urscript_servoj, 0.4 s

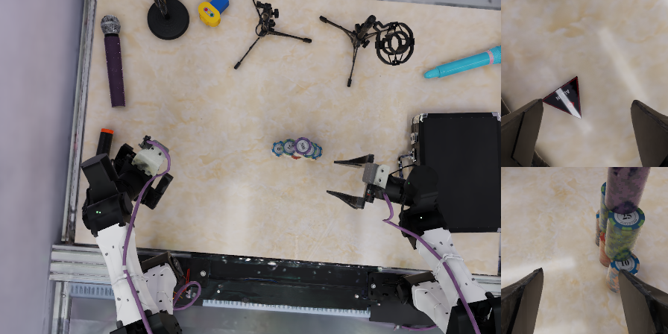R joints 15 77 31 25 -63 -18, 265 -82 145, 17 97 -16, 98 -18 -3, 66. L joints 26 67 50 -51 27 52, 238 367 113, 48 -26 -84, -51 -86 -3, 82. Camera 217 116 1281, 5 0 -100, 7 -100 0
servoj([0.2630, 1.3436, 0.5345, 0.4432, -1.0963, -0.3207]) # right
rq_move(67) # right
servoj([0.4526, 1.1694, 0.8700, -0.8877, 0.4650, 0.9096]) # left
rq_move(23) # left

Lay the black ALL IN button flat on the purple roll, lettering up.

servoj([0.7132, 1.3222, 0.8414, -0.8859, 0.4915, 1.1476]) # left
rq_move(22) # left
